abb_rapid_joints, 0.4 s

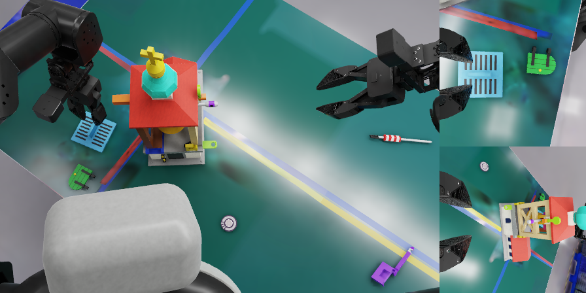R joints -83 -77 82 -91 -45 7 78, 445 -300 292, 1 71 -70, 100 -2 0, 42. L joints 82 164 42 -47 -47 -73 -5, 448 252 65, -23 8 -97, 33 94 0, 34. Camera 78 -111 1114, 29 2 -96, 6 -100 0
T_ROB_R: MoveAbsJ [-83.4,-77.3,82.3,-90.9,-45.2,7.0,78.0], vmax, fine, tool0;
T_ROB_R: g_MoveTo 42.4;
T_ROB_L: MoveAbsJ [81.8,163.6,41.7,-47.3,-47.3,-73.4,-4.6], vmax, fine, tool0;
T_ROB_L: g_MoveTo 33.7;

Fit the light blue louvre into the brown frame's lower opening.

T_ROB_R: g_MoveTo 42.2;
T_ROB_L: MoveAbsJ [83.5,163.4,41.4,-47.4,-47.4,-71.7,-4.9], vmax, fine, tool0;
T_ROB_L: g_MoveTo 32.5;
